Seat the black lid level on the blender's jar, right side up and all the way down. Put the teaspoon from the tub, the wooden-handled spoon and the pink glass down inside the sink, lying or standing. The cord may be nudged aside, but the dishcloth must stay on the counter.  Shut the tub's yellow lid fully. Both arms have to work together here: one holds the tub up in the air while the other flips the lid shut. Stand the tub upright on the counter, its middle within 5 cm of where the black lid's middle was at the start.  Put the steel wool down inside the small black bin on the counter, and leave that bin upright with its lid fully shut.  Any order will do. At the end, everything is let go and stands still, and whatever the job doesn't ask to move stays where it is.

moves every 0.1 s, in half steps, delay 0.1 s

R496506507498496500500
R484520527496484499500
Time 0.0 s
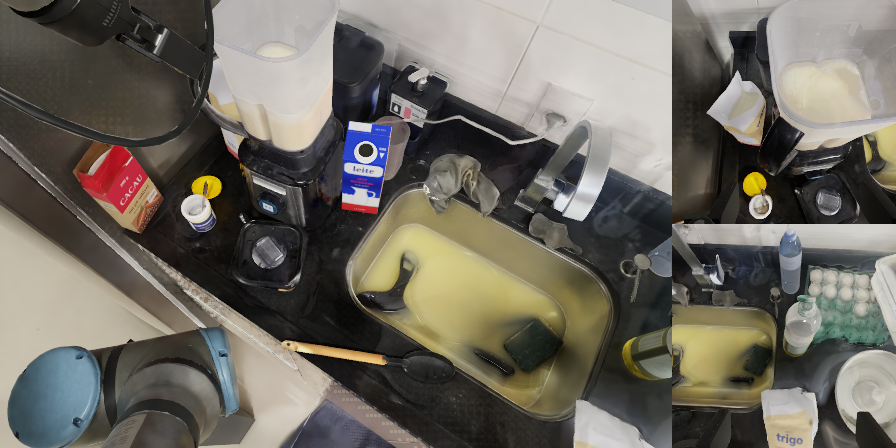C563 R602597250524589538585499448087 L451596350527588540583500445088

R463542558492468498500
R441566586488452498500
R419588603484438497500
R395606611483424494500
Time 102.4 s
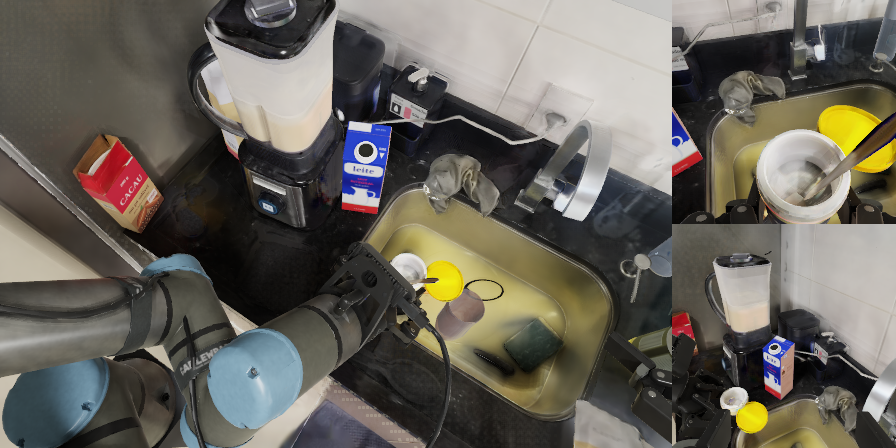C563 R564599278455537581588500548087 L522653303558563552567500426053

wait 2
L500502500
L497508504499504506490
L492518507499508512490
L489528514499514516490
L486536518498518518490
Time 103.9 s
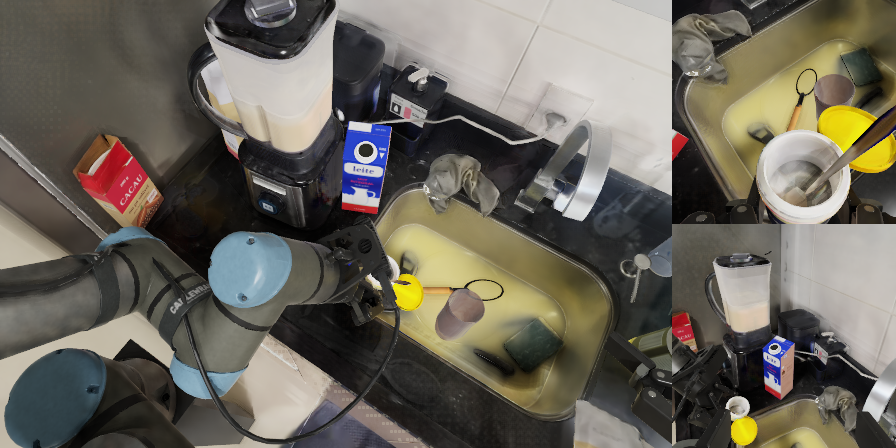C563 R564599278456537581588500548087 L512671309552582522531506405053

L474518507489534496490
L476510505489530492490
L480504506491528486490
L484496509494524482490
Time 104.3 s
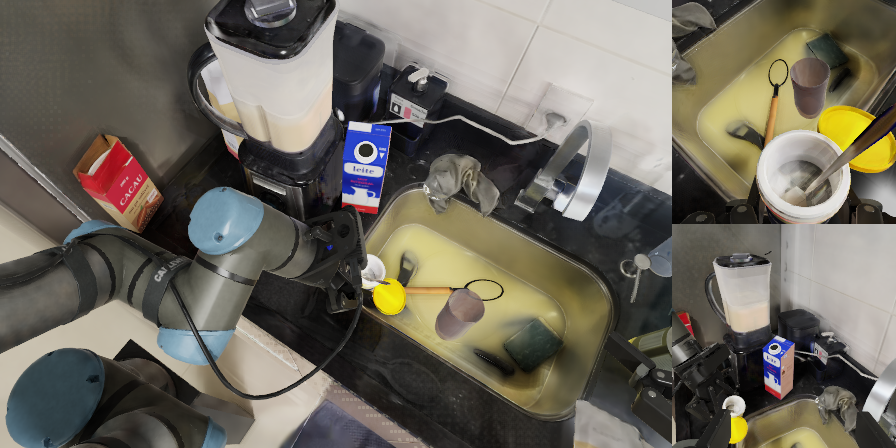C563 R564599278456537581588500548087 L507674311558581503508498400053

L487490512496522479490
L489484514499518477490
L490480516501514476490
L492478519503510478490
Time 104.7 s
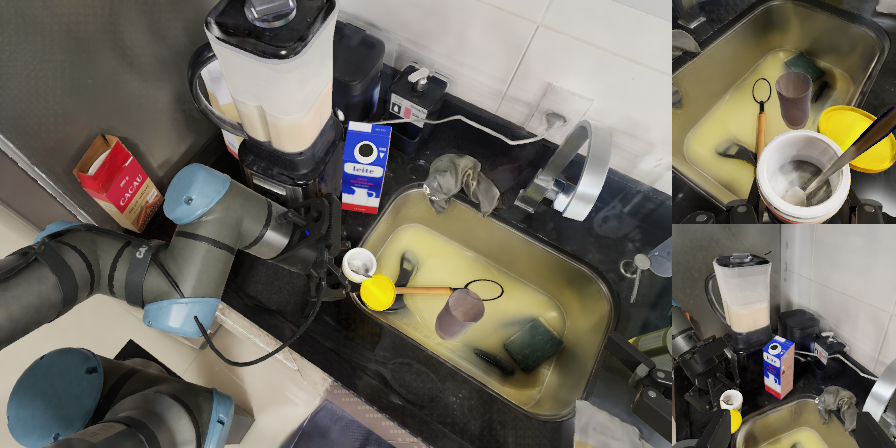C563 R564599278455537581588500548087 L505672313569572494495496400053

L494480519504508480490
L494482517503506484490
L495486513505502487490
L496490507504500493490
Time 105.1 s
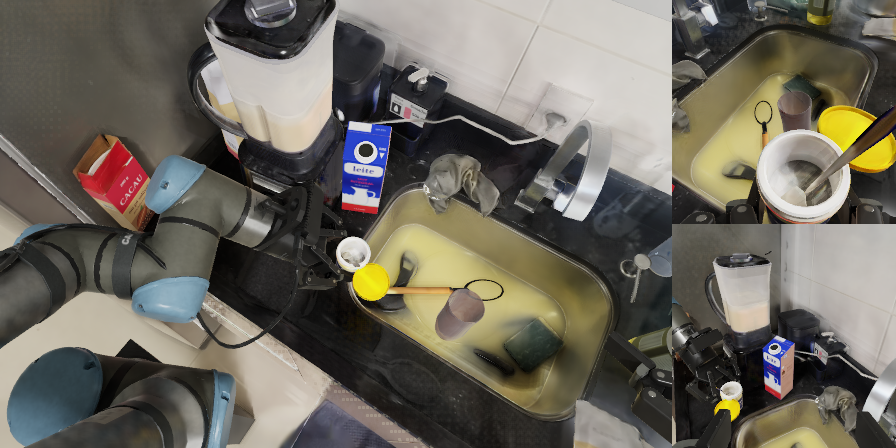C563 R564599278456537581588500548087 L504669316576565493491499400053

L499496504
hold
hold
hold
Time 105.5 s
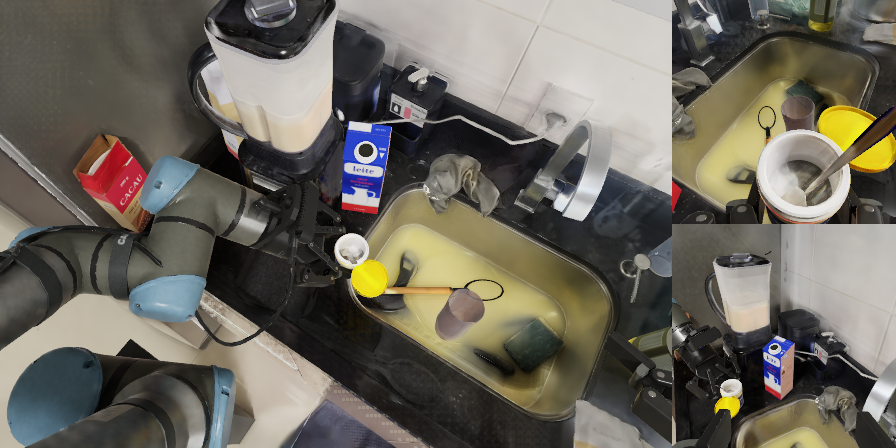C563 R564599278455537581588500548087 L504668317577563493491500400053

hold
R495506503498500502500
R484520517491500502500
R468540534483500503500
R448562550475502501500
R430576561469504500500
R413590563466504497500
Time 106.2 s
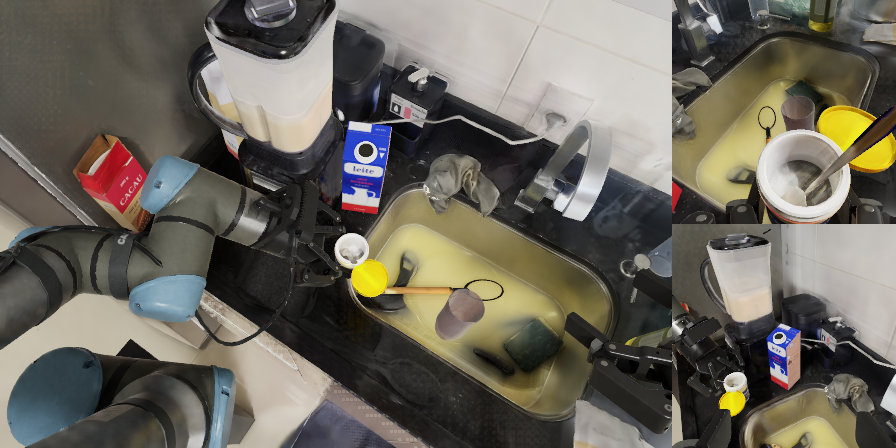C563 R557606285456546577588506547087 L504668317577563493491500400053

R399594562466506495500
R388596556469506491500
R382592547472508486500
R380584536477508483500
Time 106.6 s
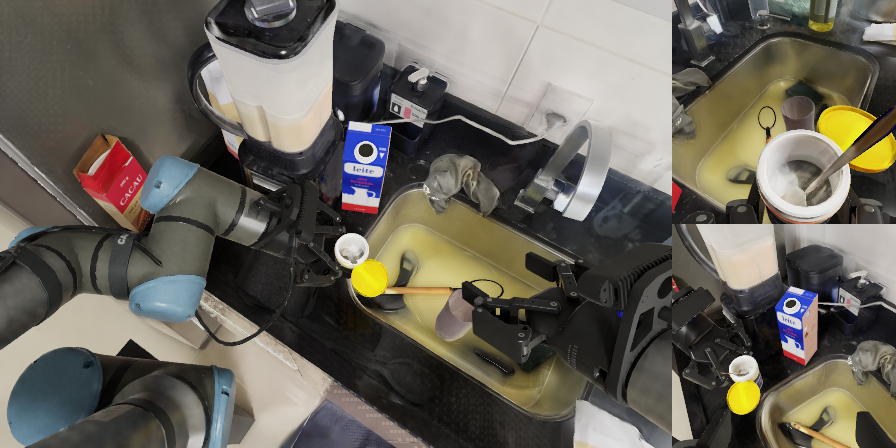C563 R538623296461563567590512542087 L504668317577563493491500400053

R380572526483508482500
R386560517489508483500
R396548509495508485500
R412536502497506487500
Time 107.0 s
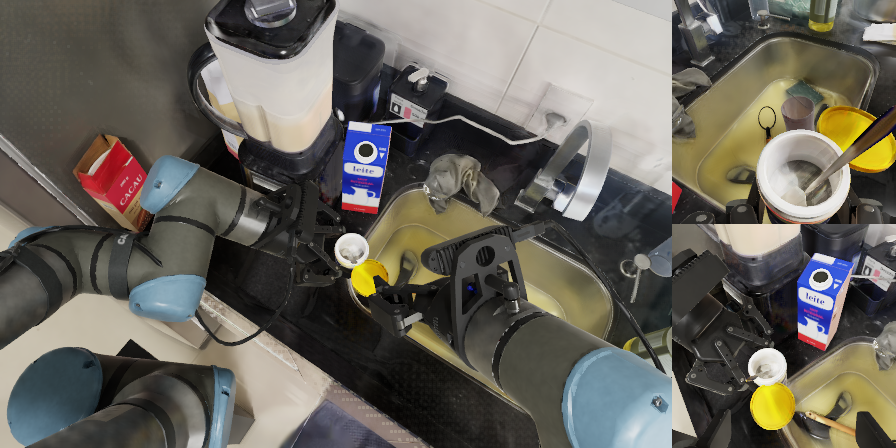C563 R516636300472573563593505536087 L504668317577563493491500400053

R433524498500504490500
R460514498499502494500
R484506501
R498502500
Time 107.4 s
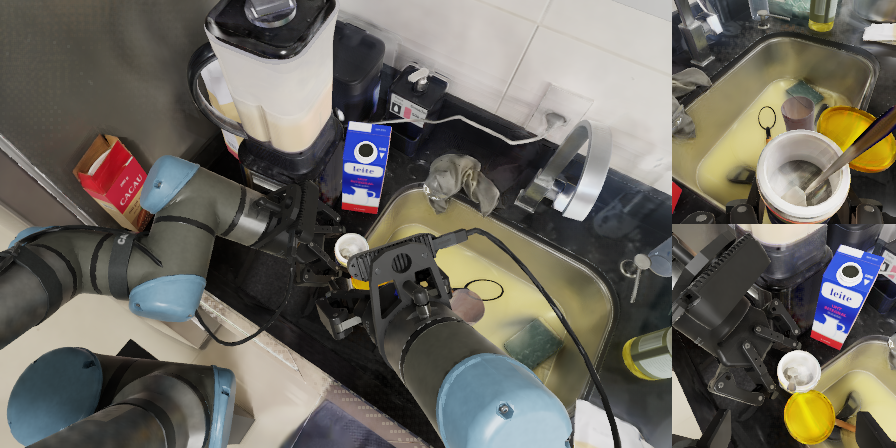C563 R505640300478574563594500534087 L504668317577563493491500400053

hold
hold
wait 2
R496508507502500500460
R495516515502500500460
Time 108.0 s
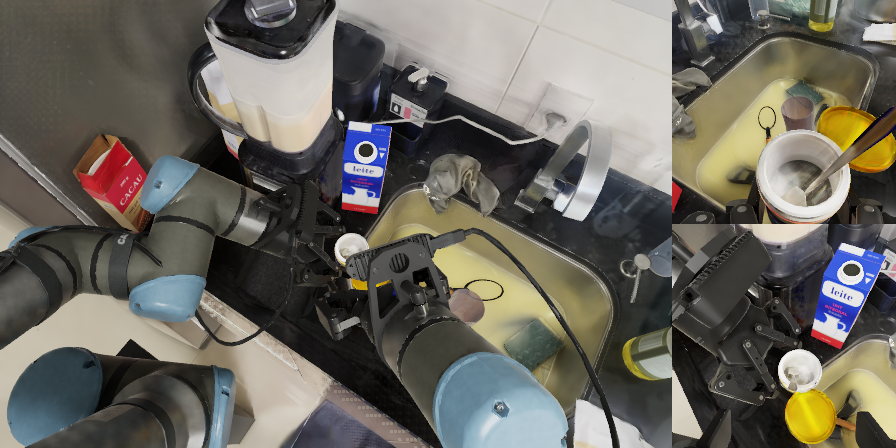C563 R505640301478574563594500534087 L504668317577563493491500400053

R494524519500500500460
R497522516498500500462
R495518513500500500478
R497516514500500500487
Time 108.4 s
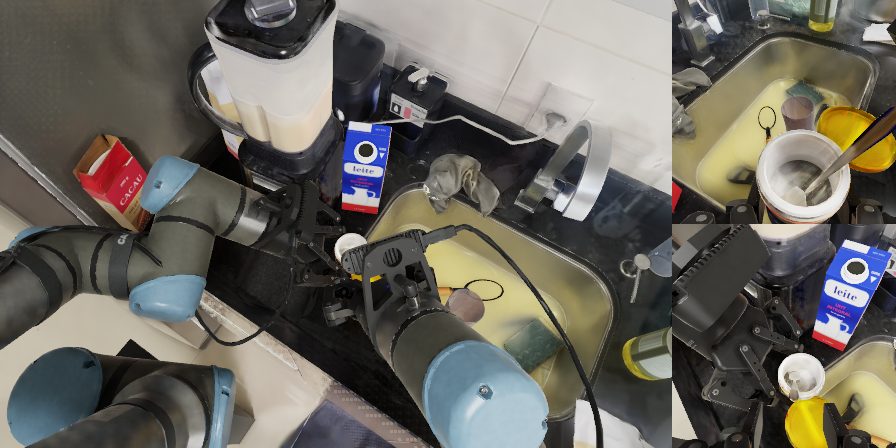C563 R504644304477574563594500534035 L504668317577563493491500400053

R498516512
R498514512
R496512509
R498510510
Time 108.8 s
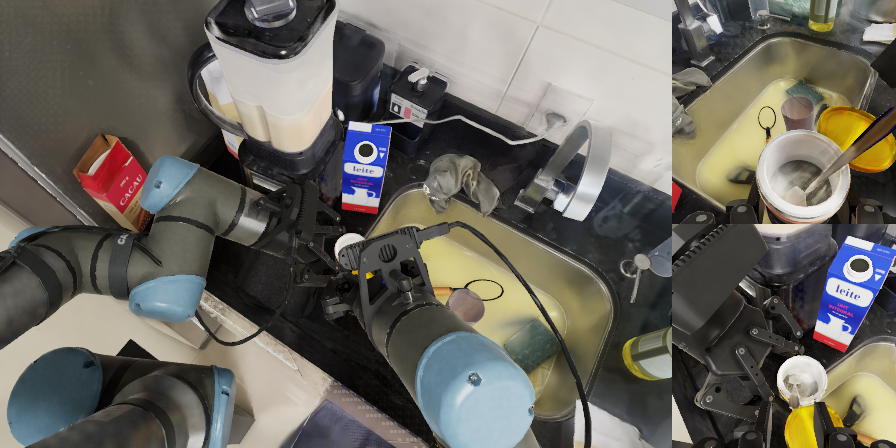C563 R503646306478575563594500534033 L504668317577563493491500400053

R499510506
R499508506
R499508506
R498508508
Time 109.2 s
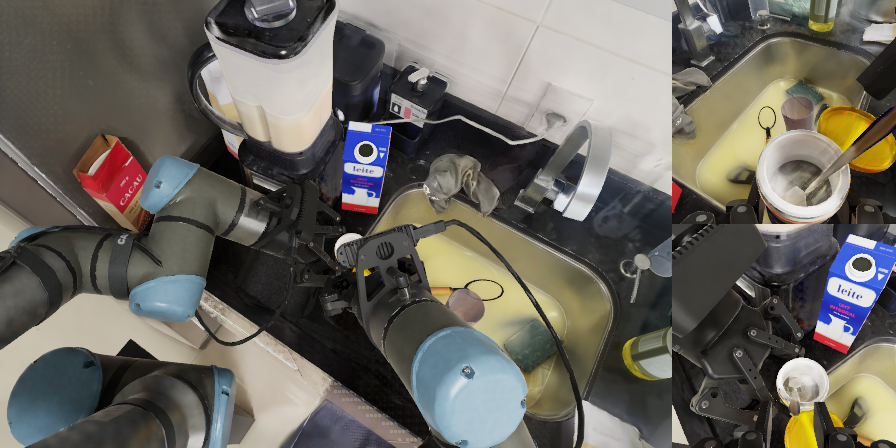C563 R503648307478575563594500534033 L504668317577563493491500400053

R499508506
R499506506
R499506504
R499506504
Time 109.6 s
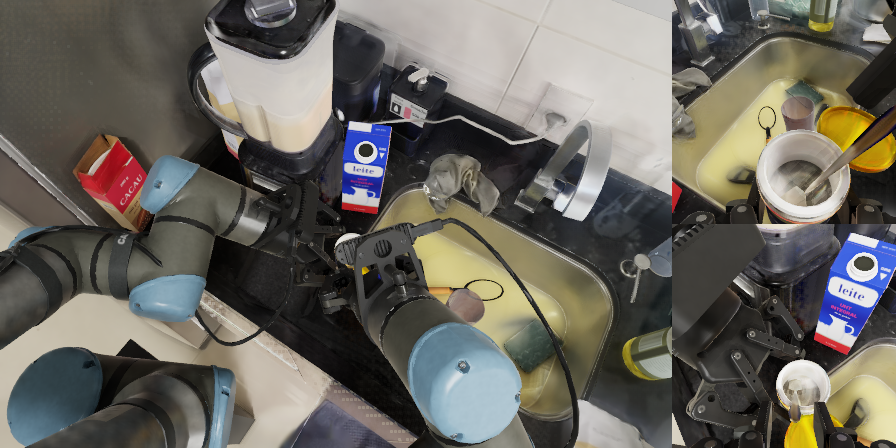C563 R503649308478575563594500534033 L504668317577563493491500400053

R499504504
R499504504
R499504504
R499506504
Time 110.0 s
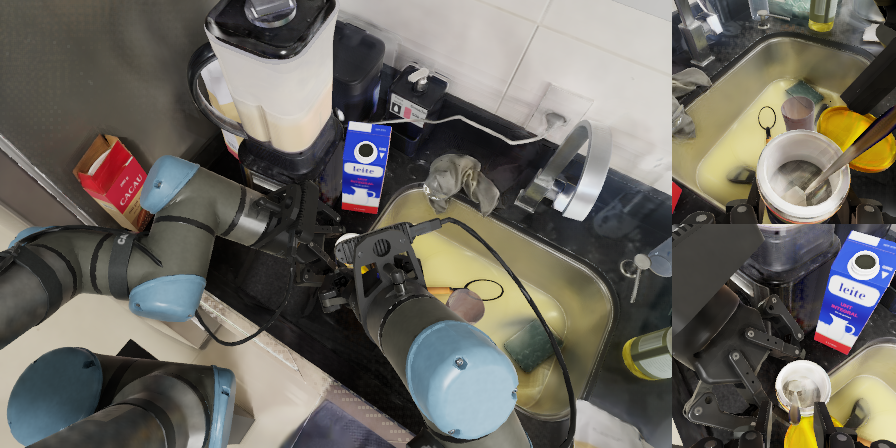C563 R502650308478575563594500534033 L504668317577563493491500400053

R499506506
R499504504
R499504504
R499504504
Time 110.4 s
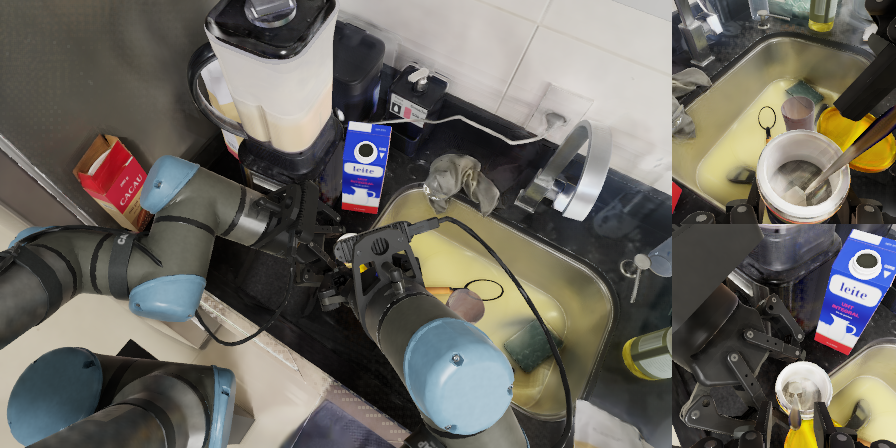C563 R502651309478575563594500534033 L504668317577563493491500400053

R499506504
R499504504
hold
hold
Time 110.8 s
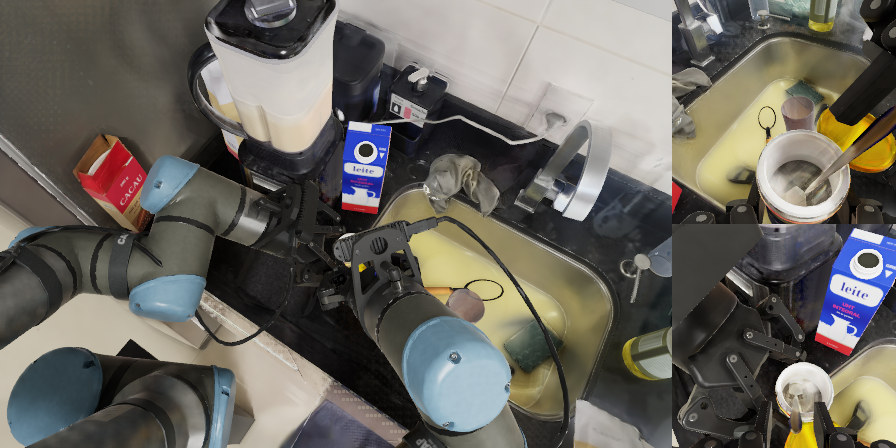C563 R502651310478575563594500534033 L504668317577563493491500400053

hold
hold
R500500500500500500466
R500500500500500500466
R500500500500500500466
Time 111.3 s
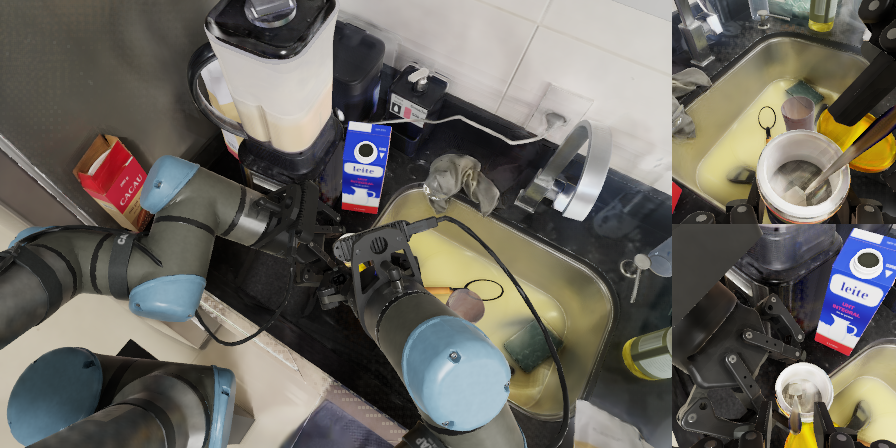C563 R502651310478575563594500534018 L504668317577563493491500400053

R500500500500500500482
R500500500500500500493
R500500500500500500493
R500500500500500500493
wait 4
R502480492
R505460487
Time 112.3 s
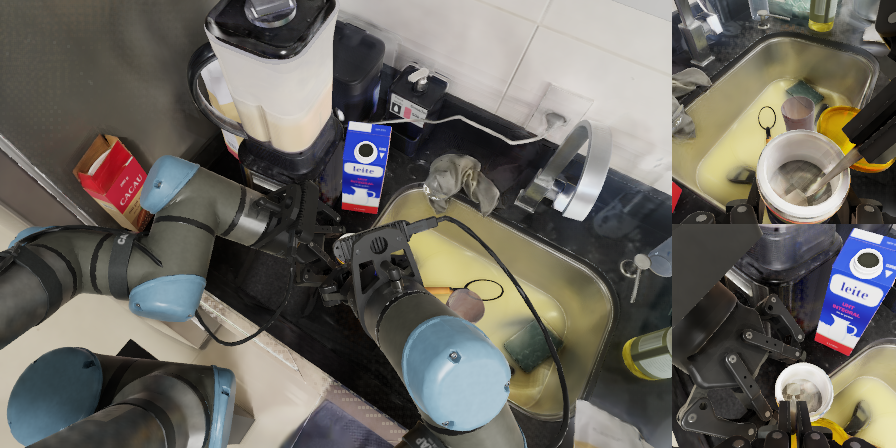C563 R502651309478575563594500534007 L504668317577563493491500400053

R507442479
R507442479
R519438469
R531434460
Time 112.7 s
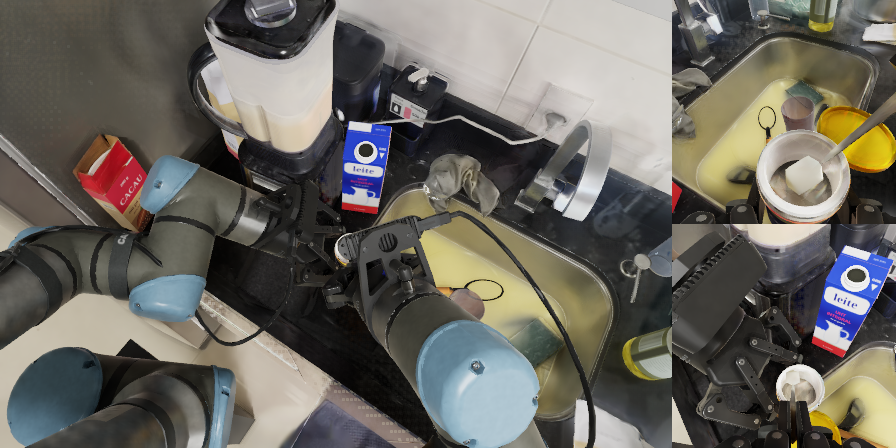C563 R504640305478575563594500534007 L504668317577563493491500400053

R543430450
R550430447
R534456466
R513480486
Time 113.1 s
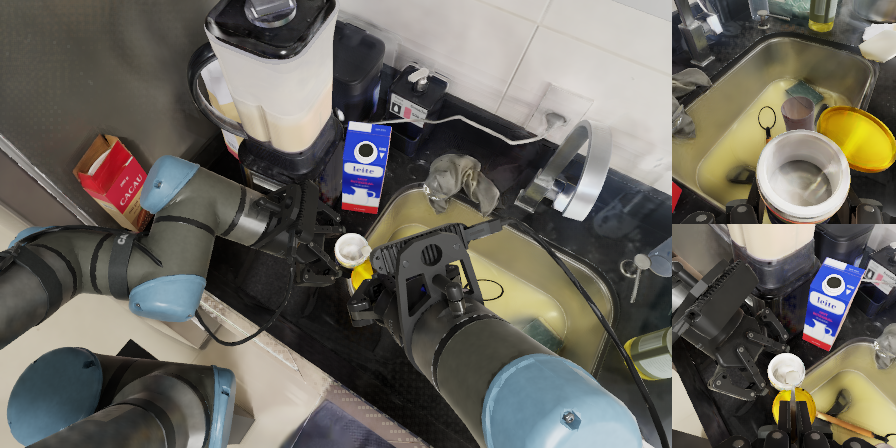C563 R511630298478575563594500534007 L504668317577563493491500400053

hold
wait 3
R505510507498502500493
R516532532494510499493
R534566562490520498493
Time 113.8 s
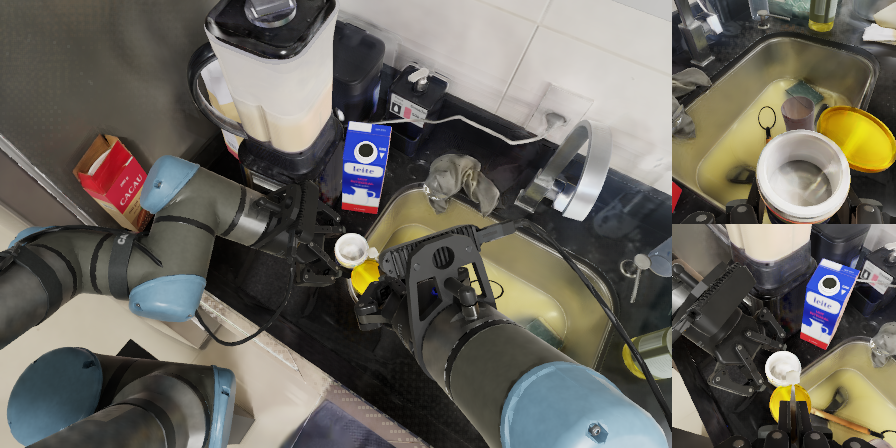C563 R512630298478575562594500533007 L504668317577563493491500400053

R553600587486528497493
R574626595482534496493
R587642592480534496493
R590642578482532498493
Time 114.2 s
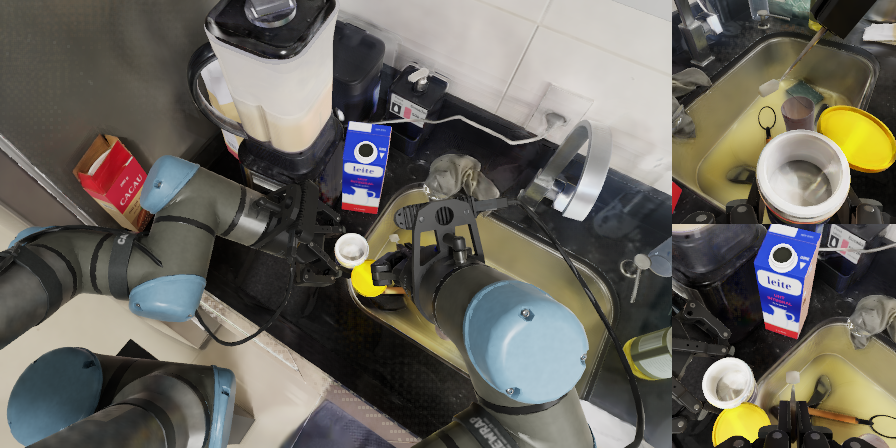C563 R522648313491581558599500515007 L504668317577563493491500400053

R580622558486526499493
R556582534492518500493
R526536514496508499493
R507508504
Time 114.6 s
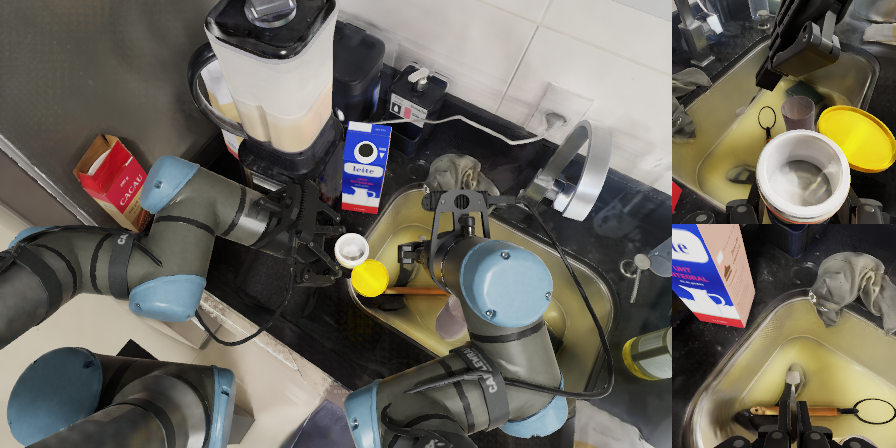C563 R536669323500586552600500500007 L504668317577563493491500400053

hold
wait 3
R501508506
R505536526
R512578550
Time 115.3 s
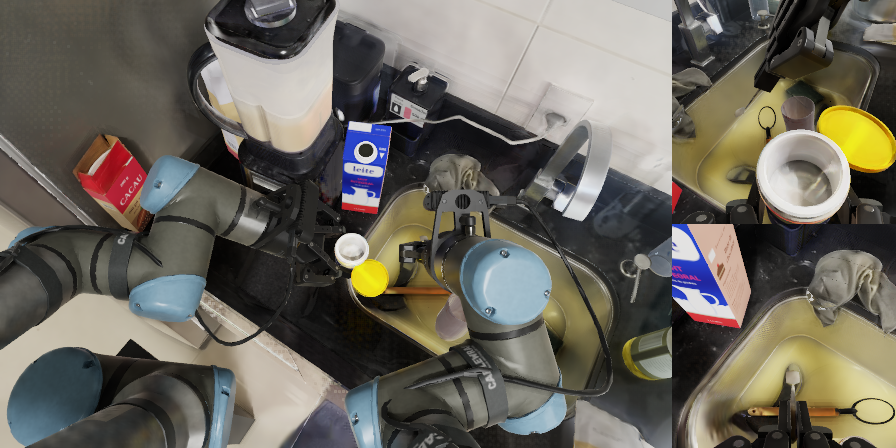C563 R536670324500586552600500500007 L504668317577563493491500400053

R522618568
R530650572
R537670565
R545678548
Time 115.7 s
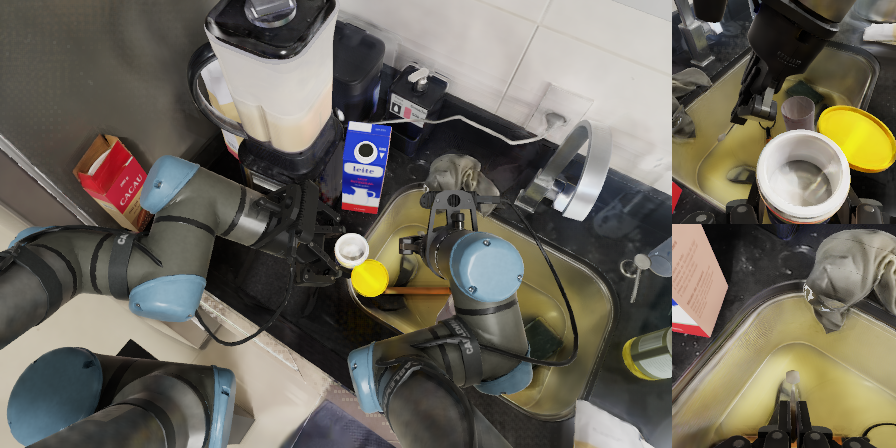C563 R540691336500586552600500500007 L504668317577563493491500400053

R546668532
R539640517
R525592505
R512542501
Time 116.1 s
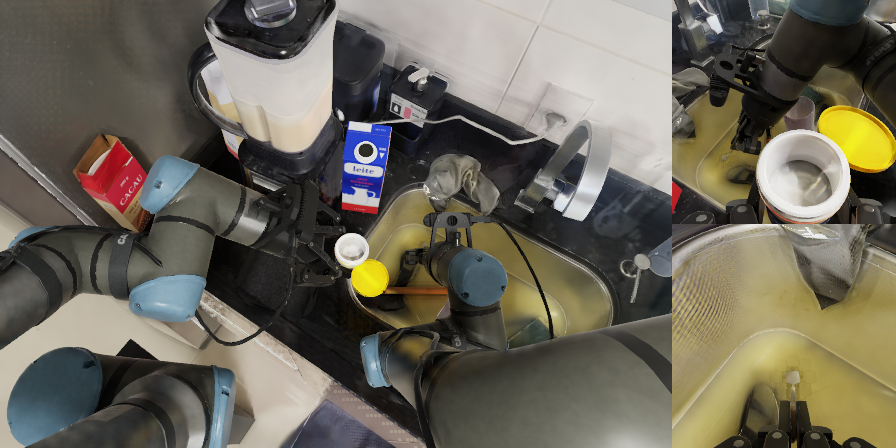C563 R547722341500586552600500500007 L504668317577563493491500400053

R504510499
hold
hold
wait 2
R502502498500500500515
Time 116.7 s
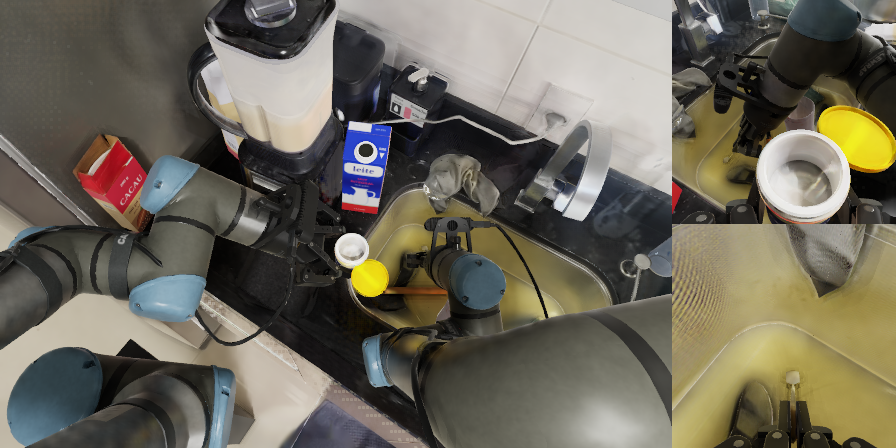C563 R548723341500586552600500500007 L504668317577563493491500400053

R502502498500500500515
R500502500500500500515
R500502500500500500507
hold
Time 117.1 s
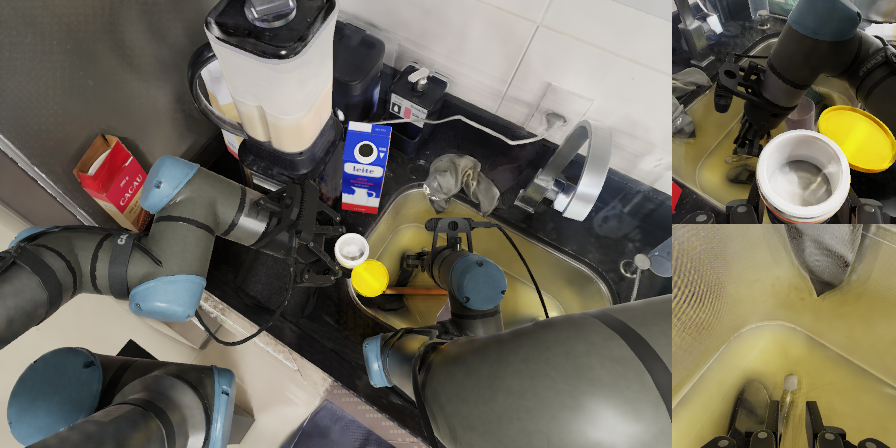C563 R548723341500586552600500500022 L504668317577563493491500400053

hold
hold
hold
hold
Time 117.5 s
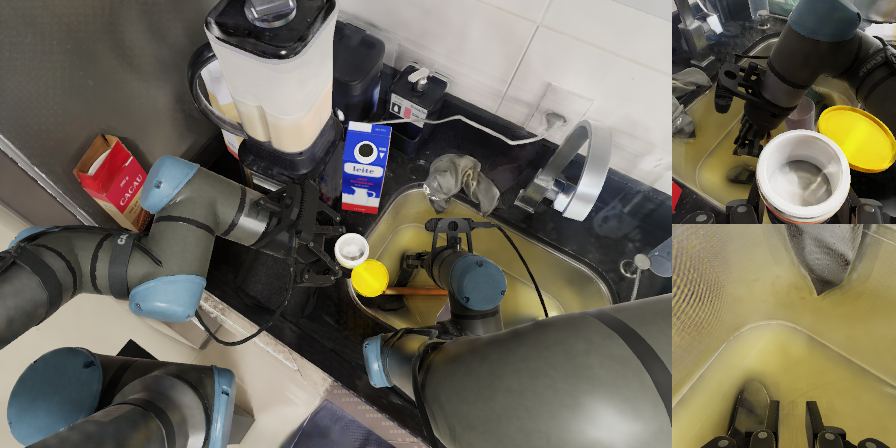C563 R548723341500586552600500500022 L504668317577563493491500400053

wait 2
R492456490
R486412479
R472388457506492501500
R463398443512486502500
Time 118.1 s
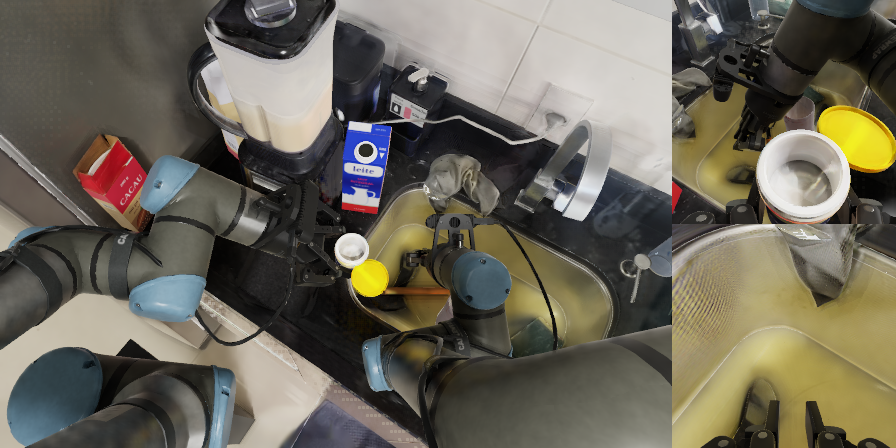C563 R546713339500585552600500500022 L504668317577563493491500400053

R450414426518478504500
R446422419519476506500
R442428414521474507500
R442428414523474507500
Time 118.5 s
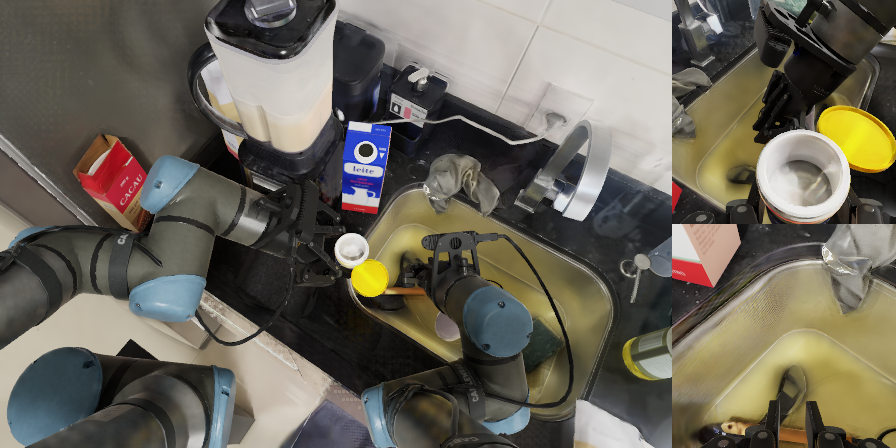C563 R536696323488578561599503516022 L504668317577563493491500400053

R442428414523474505500
R442430414523472505500
R442430414523472505500
R443432412523470507500
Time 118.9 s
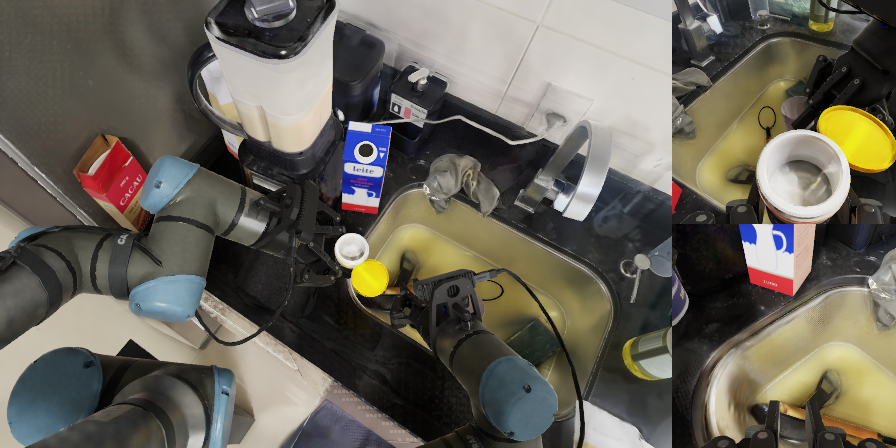C563 R526683308474568569594502533022 L504668317577563493491500400053

R443432412525470507500
R443432412525470507500
R463456445516480503500
R485482476506492501500
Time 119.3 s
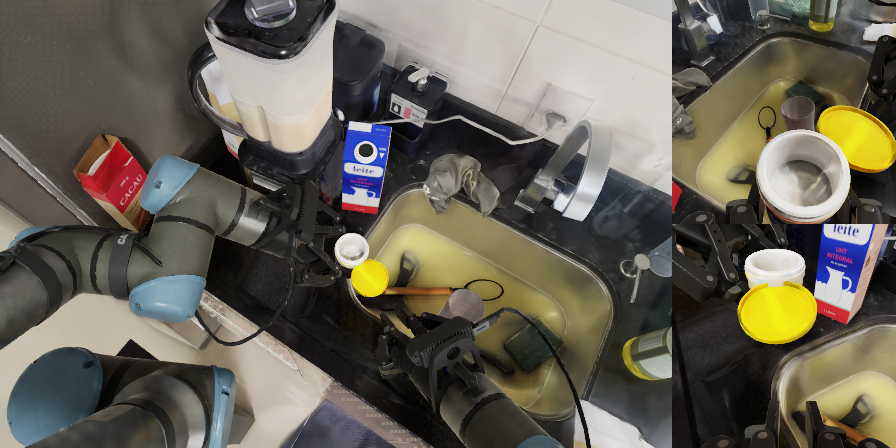C563 R516672293459556572587500549022 L504668317577563493491500400053

hold
hold
hold
hold
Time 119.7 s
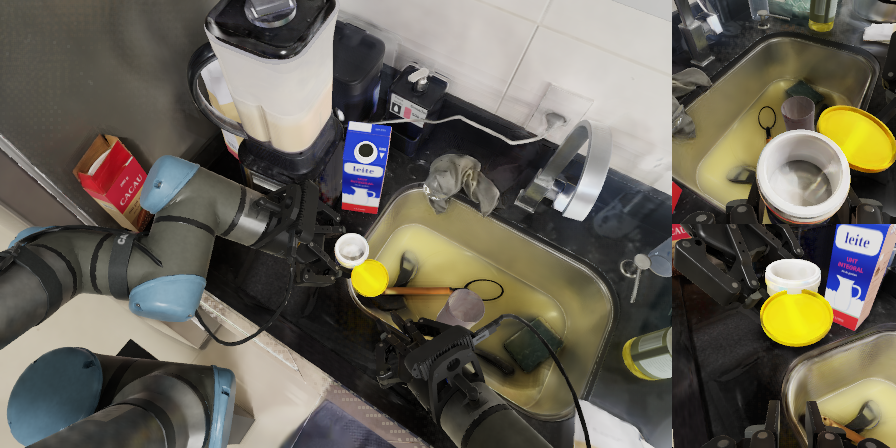C563 R516672293459556572587500549022 L504668317577563493491500400053

R494496509500500500478
R488494520500500500478
R484490529500500500478
R487492524500500500493
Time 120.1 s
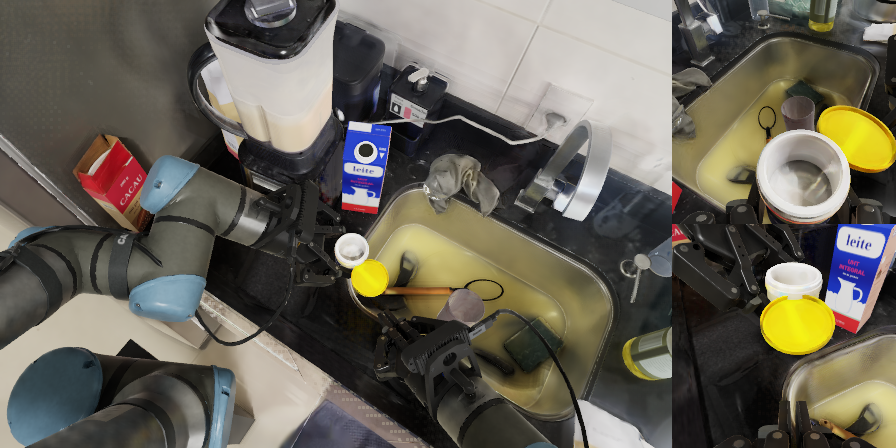C563 R514671295459556572587500550000 L504668317577563493491500400053

R487490524
R487488524
R484486527
R487488522
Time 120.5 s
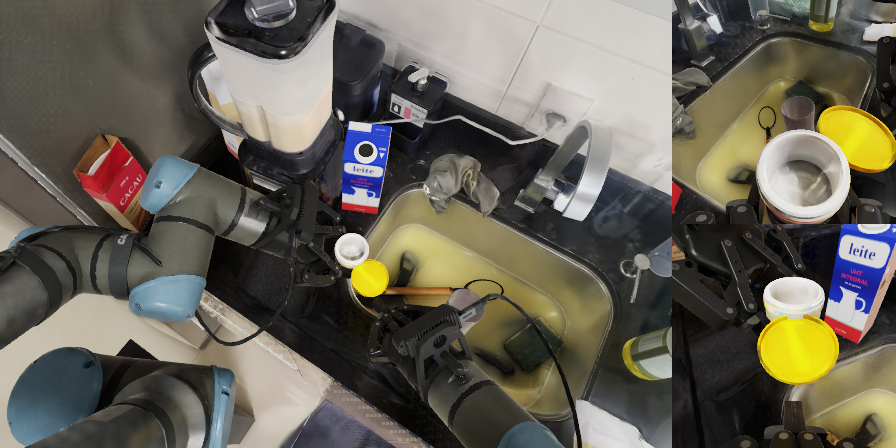C563 R512670299459556572587500550000 L504668317577563493491500400053

R494472511
R500456500
R503440496
R502442498
